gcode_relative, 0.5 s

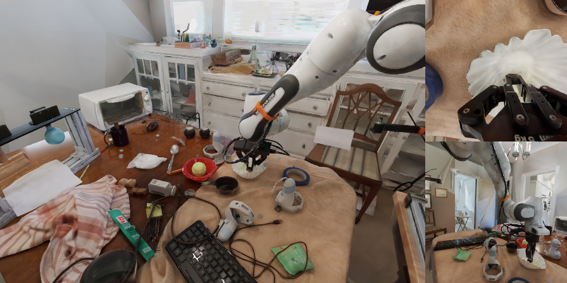R 621 -184 35, -2 -1 -100, 97 22 -2, 17. Camera 386 519 616, 45 -73 -52, -85 -52 0

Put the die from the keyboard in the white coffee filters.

G91 G1 X-1.6 Y2.0 Z-5.1 A0.0 B0.0 C0.0 S0.0
